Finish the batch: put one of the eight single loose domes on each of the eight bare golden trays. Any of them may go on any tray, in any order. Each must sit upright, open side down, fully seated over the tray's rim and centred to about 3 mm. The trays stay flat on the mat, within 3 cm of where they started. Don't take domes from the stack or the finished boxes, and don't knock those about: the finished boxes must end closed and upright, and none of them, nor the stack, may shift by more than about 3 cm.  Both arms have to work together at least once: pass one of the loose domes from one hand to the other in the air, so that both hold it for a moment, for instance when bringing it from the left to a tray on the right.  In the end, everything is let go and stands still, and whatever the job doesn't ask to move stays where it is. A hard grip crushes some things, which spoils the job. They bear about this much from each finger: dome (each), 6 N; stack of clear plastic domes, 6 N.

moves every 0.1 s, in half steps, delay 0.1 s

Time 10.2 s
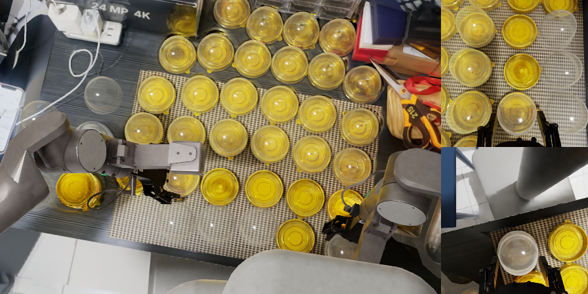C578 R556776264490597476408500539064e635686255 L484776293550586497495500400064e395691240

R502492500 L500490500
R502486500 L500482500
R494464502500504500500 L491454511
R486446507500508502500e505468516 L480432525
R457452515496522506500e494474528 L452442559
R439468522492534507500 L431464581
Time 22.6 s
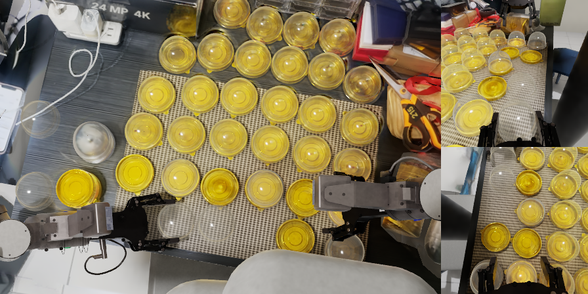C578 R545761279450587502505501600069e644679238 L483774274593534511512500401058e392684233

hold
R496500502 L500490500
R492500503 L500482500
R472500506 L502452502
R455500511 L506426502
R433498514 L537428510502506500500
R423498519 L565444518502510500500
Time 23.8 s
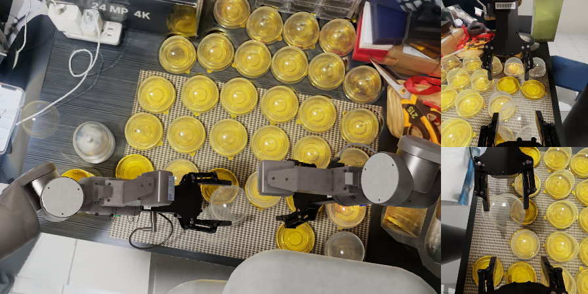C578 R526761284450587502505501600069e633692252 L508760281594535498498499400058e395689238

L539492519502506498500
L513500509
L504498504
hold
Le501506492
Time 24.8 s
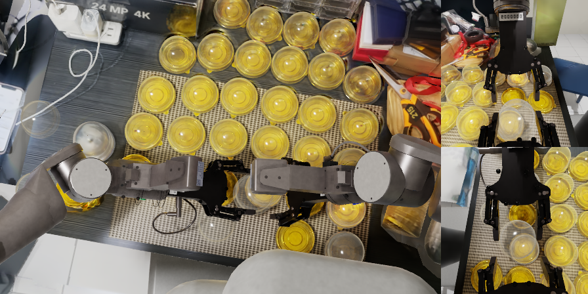C578 R523761285450587503505500600069e630695254 L516759284594534495494500400058e399697241

R468506500
R478506497
R488504497
R496504496
R498502498
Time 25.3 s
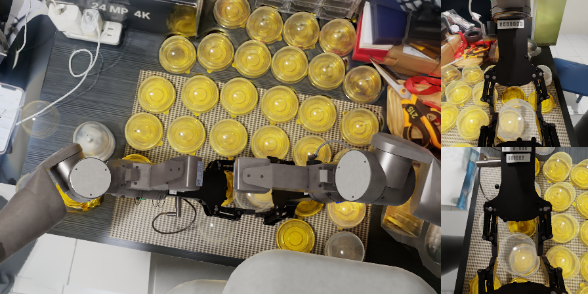C578 R518762285450587503505500600069e627698257 L516759284594534495494500400058e399697240

hold
hold
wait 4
R500502498500500500489
R500502498500500500489
R500500500500500500492
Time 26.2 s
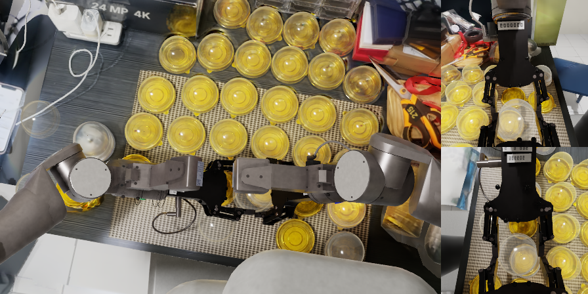C578 R518762285450587502505500600064e627698257 L516759284594534495494500400058e399697240

hold
hold
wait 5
L500500500500500500508
L500500500500500500508
L500500500500500500505
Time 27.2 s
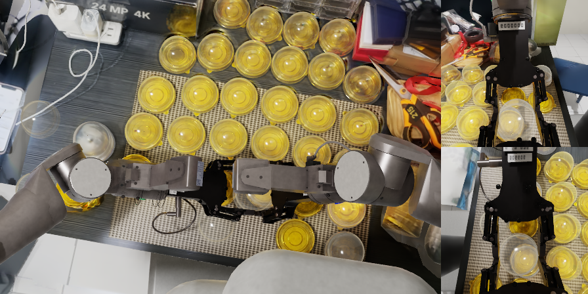C578 R518762285450587502505500600060e627698257 L516759284594534495494500400061e399697240

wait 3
R504500500 L494500500
R508500499 L486500501500498504500
R530500500 L454502503499496512500
R550500501 L430500505499496518500
R574502505 L410502506499494522500
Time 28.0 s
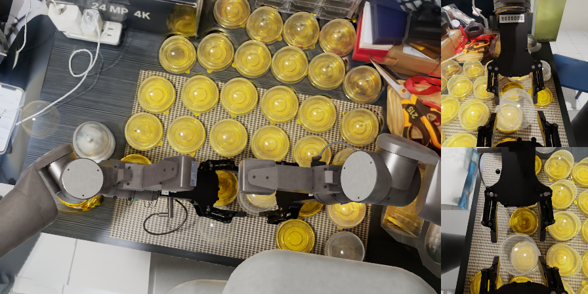C578 R521762285450586502505501600060e629696255 L510759284592539496496499400064e396692239

R586502504 L404500504500494524500
R584508502 L398502505500494524500
R576514501 L396500505500494524500
R550528499 L390500503500494524500
R532540500 L386500504500494524500
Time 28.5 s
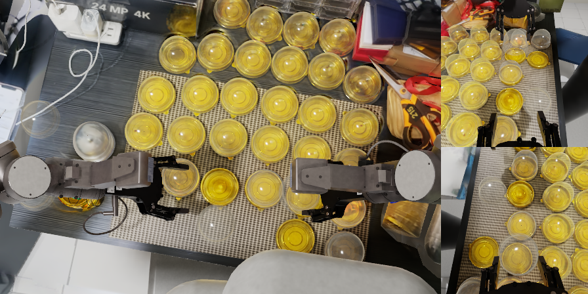C578 R540764286450586503505500600060e639686245 L483760285581559500502498400064e389670236

R514542495 L380500504500494524500
R508540495 L378500504500494524500
R502528494 L370504505500494526500
R500516494 L366504503498494526500
R500506496 L362506501498492526500
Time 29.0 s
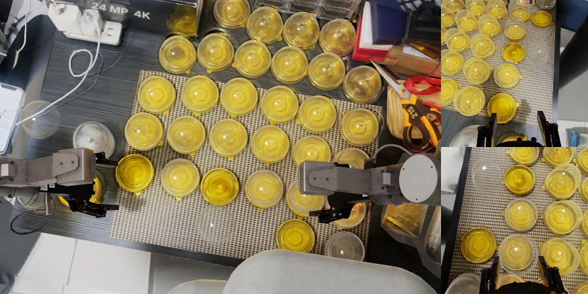C578 R542771286450587503505500600060e640686244 L456760287568573503506499400064e388652233

R500504496 L358508501500492526500
R500504496 L360526499500494524500
R500502496 L362544499497494522500
L404542498497494516500
L442530500499496508500e499510510
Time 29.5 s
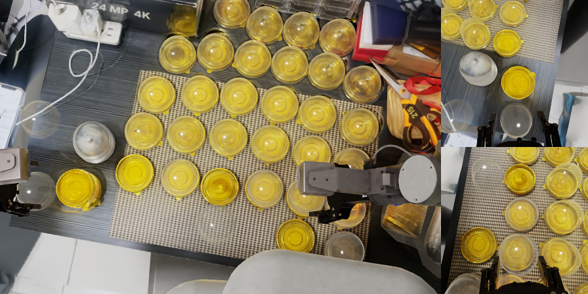C578 R542772286450587502505500600060e639687244 L423765287552585506511500401064e389644233

L478514499
L490506501
hold
hold
hold
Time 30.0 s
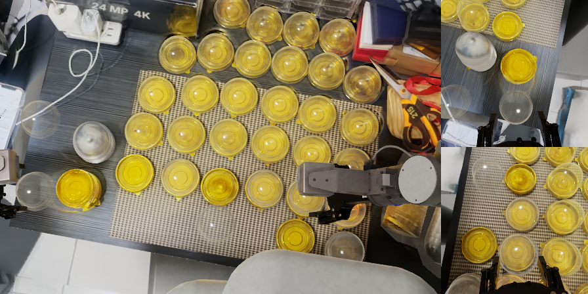C578 R542772285450587502505500600060e639687244 L418768287550586505512499401064e389646234

hold
R500502500 L498502502502500500506
L500504500500500500506
R500510500 L502518498
R500516500 L504532500
R500522498 L504540502
R500524500 L504542502
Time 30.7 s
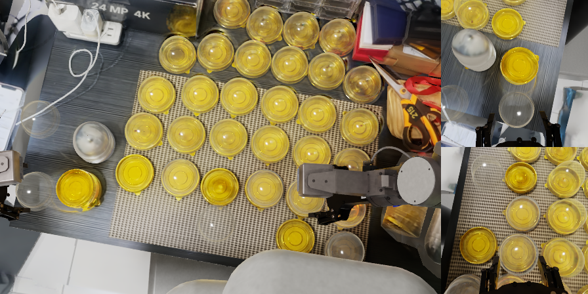C578 R541774285450587502505500600060e639688244 L419773287550586505512499401069e388650234

R500518500 L502530502
R500510500 L500518502
R500504500 L498506502
hold
hold
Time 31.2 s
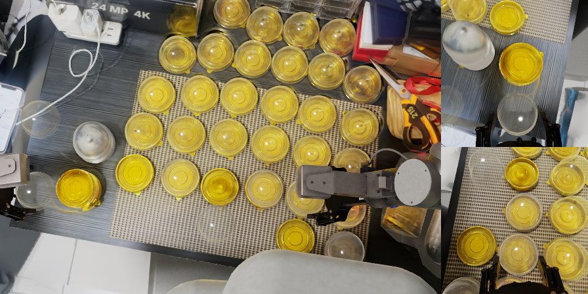C578 R541776285450587502505500600060e638689245 L419778287550586506512499401069e388655234

hold
R500502500500500500505 L500502500502500502489
R500500500500500500505 L500502500502500502489
L502500496498500500492
L500500496
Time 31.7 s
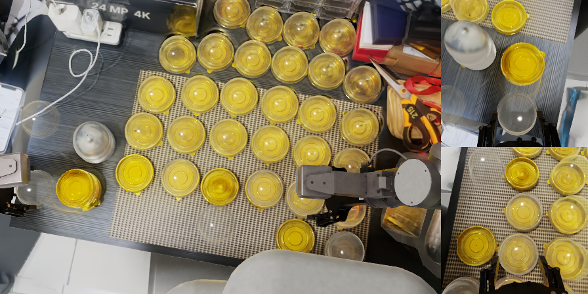C578 R541777285450587502505500600064e638689245 L419778287550586506512500401060e388655234

hold
hold
R500496500 L500492502
R500490500 L500484500
R496470500 L500450500
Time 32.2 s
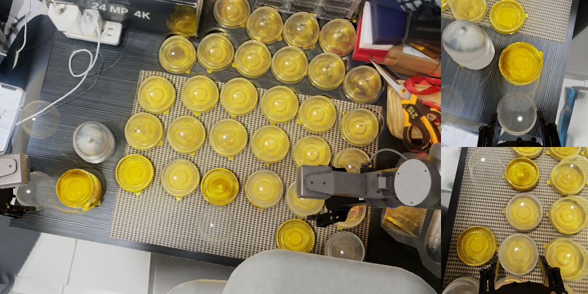C578 R541776285450587502505501600064e638689245 L419777287550587506512500401060e388653234

R494454502 L502422500
R472448498502496500500 L512414505502504500500
R455452491502494500500 L526422504
R427466481502490502500 L567450512500508498500
R412484478502488502500 L598476520500512500500
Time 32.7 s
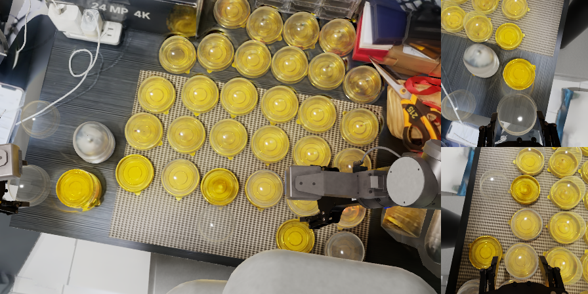C578 R535767283451587501503500600064e637689248 L422761288549587505511499401060e390640233

R402492472500488502500 L626490524502516498500
R402496472500488502500 L632494525504516496500
R402498472500488502500 L634514527504516496500
R404498472500488502500 L632532527502516496500
R418500475500490502500 L608544523502510494500
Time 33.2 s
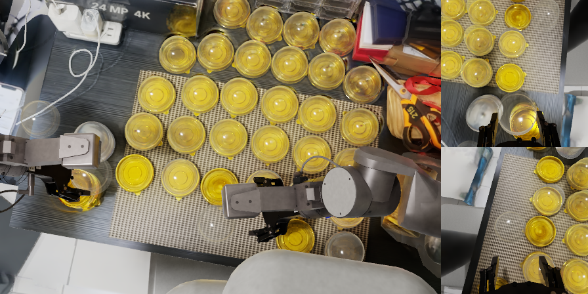C578 R510766276451587496492500600064e622701260 L453764293548588498497499400060e389655235

R432504478500492500500 L579550519502506494500
R459510487 L537538512
R475512492500496502500 L516520505
R494510498 L500508504
R498504498
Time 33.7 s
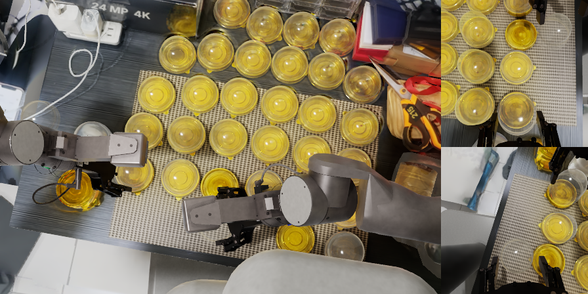C578 R500767273450587494488500599064e612706264 L463771295550586497495500400060e390675236

hold
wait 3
R500502500500500498506 L500502500
R502504500500500498506
R502518500 L500508500
R504530502 L500516500
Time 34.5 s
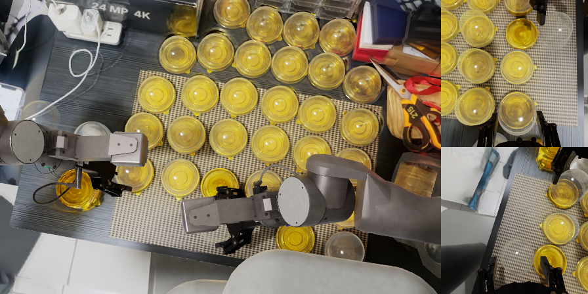C578 R500768273451587494488500599069e612706264 L463772296550586497495500400060e390676236

R506540500 L502520498
R506544500 L502522498
R506534500 L500516500
R506520500 L500510500
R502506500 L500504500
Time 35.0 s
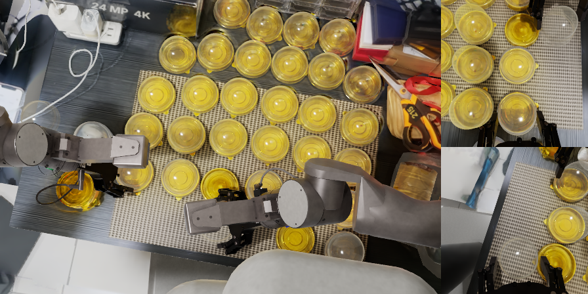C578 R501776273451587494487500599069e612708263 L463776296550586497495500400060e390679236

hold
hold
hold
R502502500500500500490 L500502498500500500505
R502502500500500500490 L500502500500500500505
R502500500500500500493
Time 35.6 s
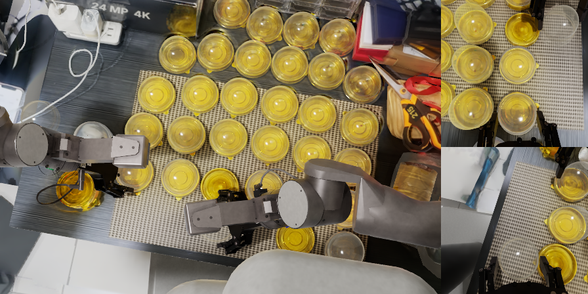C578 R501777273451587494487500599064e612708263 L463776296550586498495500400062e391679236

hold
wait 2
R504494500 L500488500
R510488499500496500500 L500476500
R532472496500486500500 L479440511
R552460497500476500500 L458410527502496500500
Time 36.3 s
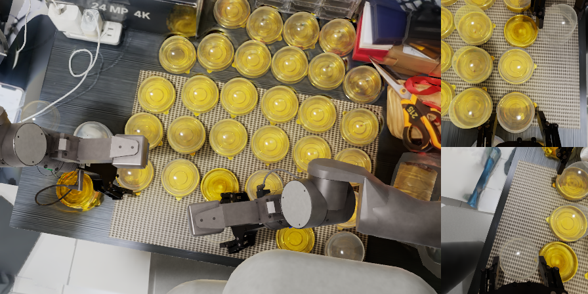C578 R503775272451587492485501599061e614706263 L463773295551586496495499400064e390676236

R576466497502468500500 L417418556504490502500
R590478496504462500500 L390442565502488502500
R600492495502462498500 L373476575502486504500
R600498495502462498500 L371496579504484504500
R586504496502468498500 L379528576502484500500
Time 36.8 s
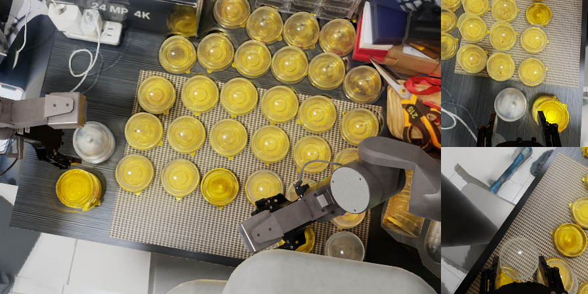C578 R525770268456586475451500587061e627690263 L437760309550587501504499400064e389667236

R574506499502474498500 L383548574502484500500
R544508501500484500500 L421542553502488500500
R524512502500492500500 L456524535502492500500
R508508501 L485508519
R504502502 L495500508
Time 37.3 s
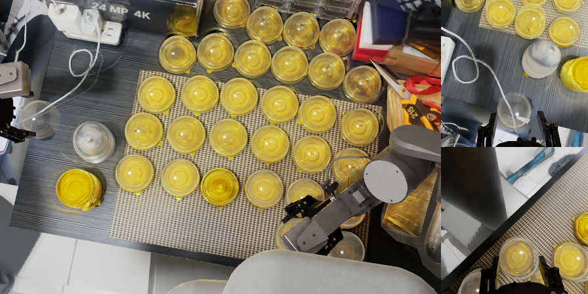C578 R535771268460586470440500580061e632685260 L420768319549587505511500401064e391678240

L500498504
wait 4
L500500500500500500506
R500502500 L500504500500500500506
R500510500 L500518500
R500516500 L500530500
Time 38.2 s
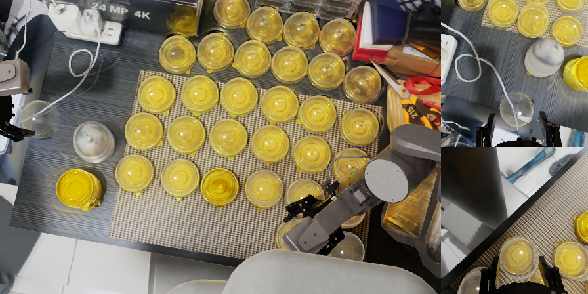C578 R535772268460587470440500580061e632685261 L419770320549587506512500401069e391680240

R500522498 L500540500
R498524496 L500542502
R498518494 L500530502
R498510494 L502516502e501498510
R498504496 L500506502e498492506
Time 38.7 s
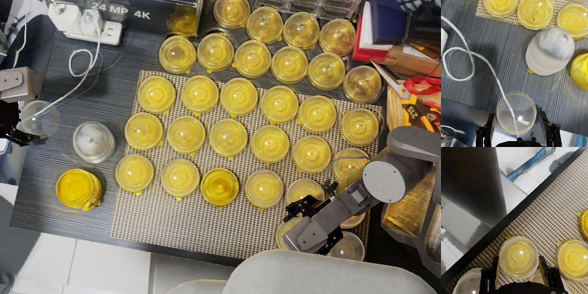C578 R535776268460587470440500580061e631686261 L419777320550587506512500401069e393684242

R498504498
R498502496
R498502496
hold
hold
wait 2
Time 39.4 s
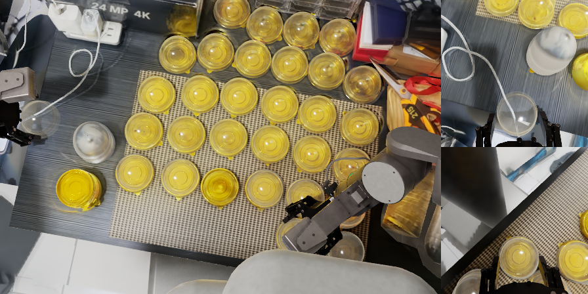C578 R535777268460586470440500580061e631687261 L419778320550587506512500401069e393684243

hold
R500500500500500500504 L500500500500500500489
L500500500500500500489
L500500500500500500492
hold
hold
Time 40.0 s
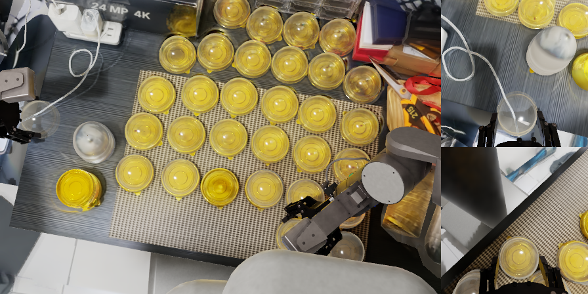C578 R535777268460586470440500580064e631687261 L419778320550587506512500401061e392682242

hold
R500496500 L500488500
R500494500 L500478500
R502480502 L524442492
R504466506 L545410485
R515448517 L584400470
R528438526 L613410454
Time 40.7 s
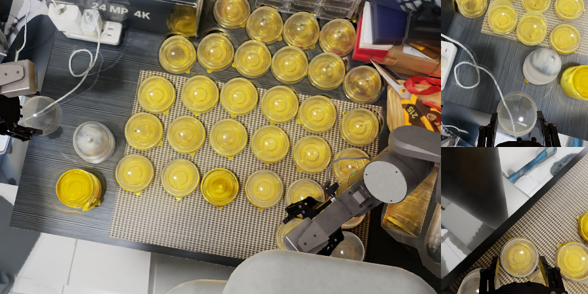C578 R536771268460586468439501579064e633684260 L427762318549587507514500401061e390673239

R543436541 L635444443
R553440547 L632476441
R551456547 L636494441
R545470541 L636498441
R530486528 L639500443
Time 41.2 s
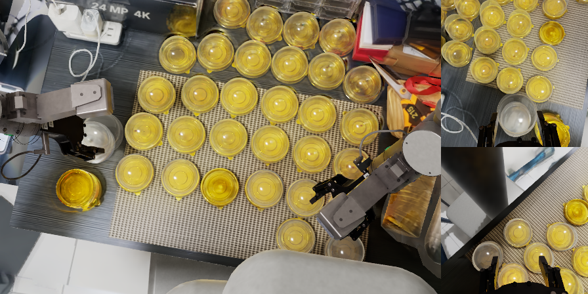C578 R547759276460586469439500579064e638677256 L458755306548587507513500401061e389666236

R517494519 L639498443
R507496508 L639500443
R504498506 L641500445
R502498504 L633524449
R502498504e500484506 L623546454500502494500
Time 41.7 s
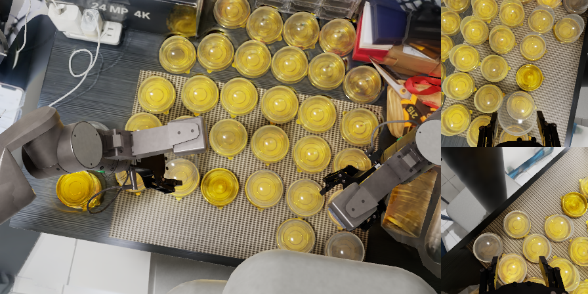C578 R549758278460586469439500579064e639675255 L487757295548587507513501401060e392682240

R502498504e501482508 L580564465
R502498504 L541572477
L509556491
L505534492
L502514498
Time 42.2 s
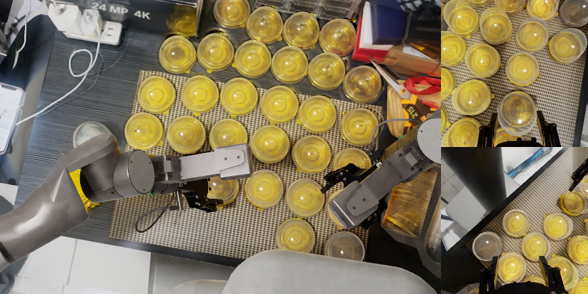C578 R549758278460587470440500580064e639674255 L501770290550586506512500401060e400698242

L502506496
hold
hold
hold
hold
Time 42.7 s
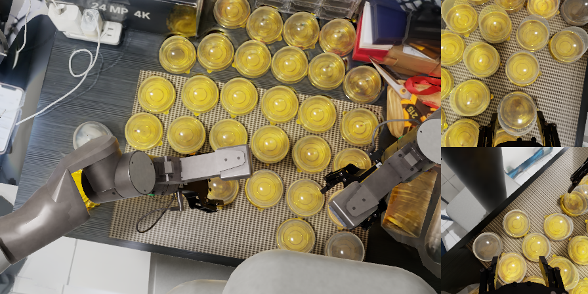C578 R549758278460586470440500580064e639673255 L501772290550586506512500401060e401699242

L500502498
L500508500
L500516500
L500522500
L500524498
L500516498
L498510498
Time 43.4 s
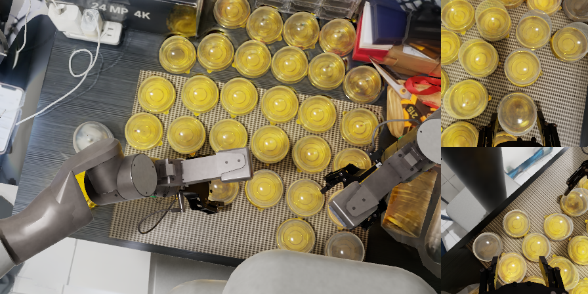C578 R549758278460586470440500580064e639673255 L501776289550586506512500401060e401700242

L498504500
hold
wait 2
L500500502500500500505
L500500502500500500505
hold
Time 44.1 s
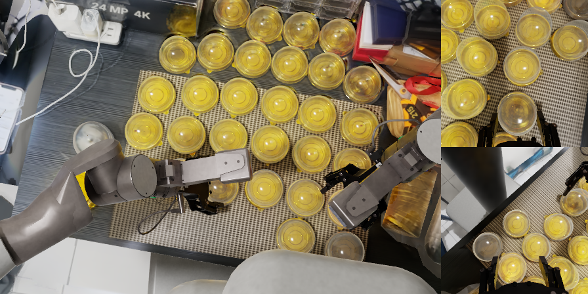C578 R549758278460586470440500580064e639673255 L501776289550586506512500401064e401700242

hold
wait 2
L494492498
L488484499
L462450497
L441422494
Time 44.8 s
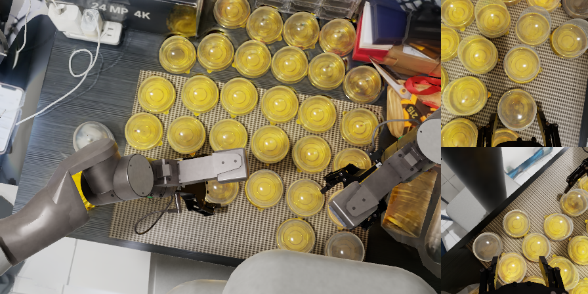C578 R549758278460586470440500580064e639673255 L498773288550586505512499401064e398694241

L428416497
L427424495
L448454495
L470480498
L490494497
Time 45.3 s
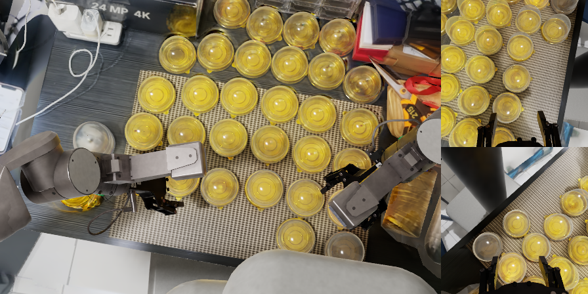C578 R549758278460586470440500580064e639673255 L484758288550586506512500401064e390675237

L496496498
hold
hold
hold
hold
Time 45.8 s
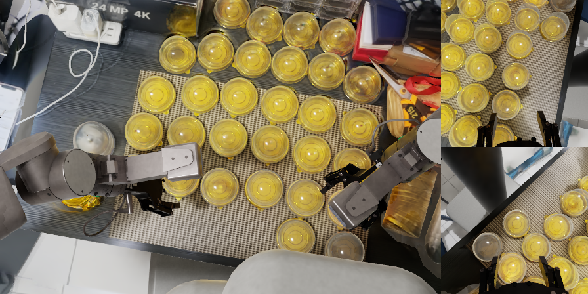C578 R549758278460586470440500580064e639673255 L483758287550586506512500401064e389673236

hold
hold
hold
hold
hold
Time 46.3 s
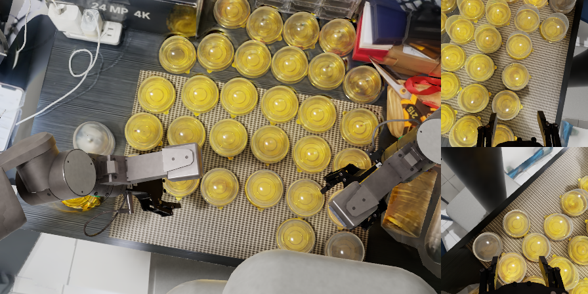C578 R549758278460586470440500580064e639673255 L483758287550586506512500401064e389673236

hold
hold
hold
hold
hold
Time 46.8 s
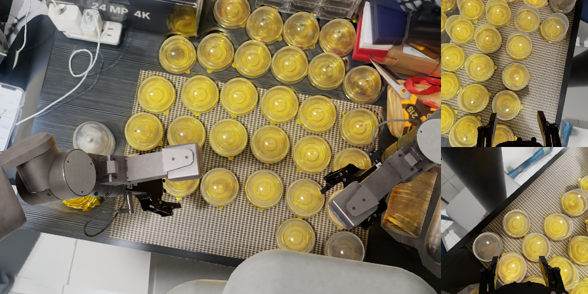C578 R549758278460586470440500580064e639673255 L483758287550586506512500401064e389673236

done
